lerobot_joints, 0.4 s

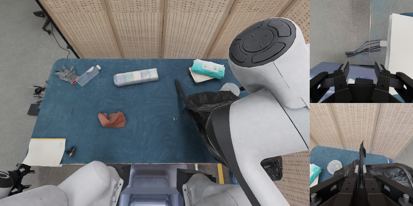R joints 19 -47 -2 -141 -44 91 51, 333 -334 475, 16 -66 -73, -97 -24 0, 6. L joints 44 -2 49 -162 16 160 -62, -14 615 65, -7 0 -100, 99 8 -7, 50. Camera 134 2 851, 36 2 -93, 8 -100 0
{"right_j1.pos": 18.8, "right_j2.pos": -46.8, "right_j3.pos": -2.2, "right_j4.pos": -141.0, "right_j5.pos": -44.2, "right_j6.pos": 90.6, "right_j7.pos": 50.6, "right_grip.pos": 7, "left_j1.pos": 44.1, "left_j2.pos": -1.8, "left_j3.pos": 48.9, "left_j4.pos": -162.0, "left_j5.pos": 16.0, "left_j6.pos": 160.1, "left_j7.pos": -61.6, "left_grip.pos": 59}

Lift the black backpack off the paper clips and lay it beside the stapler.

{"right_j1.pos": 18.4, "right_j2.pos": -57.3, "right_j3.pos": -10.2, "right_j4.pos": -151.2, "right_j5.pos": -51.7, "right_j6.pos": 97.2, "right_j7.pos": 43.4, "right_grip.pos": 0, "left_j1.pos": 44.1, "left_j2.pos": -1.8, "left_j3.pos": 48.9, "left_j4.pos": -162.0, "left_j5.pos": 16.0, "left_j6.pos": 160.1, "left_j7.pos": -61.6, "left_grip.pos": 59}
